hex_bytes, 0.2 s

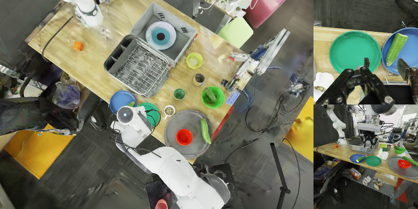R -152 1136 112, -6 100 6, -86 -8 50, 54. Camera 1328, 0 99 16, 100 0 0

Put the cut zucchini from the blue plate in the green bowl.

79694895F84281D9575F8
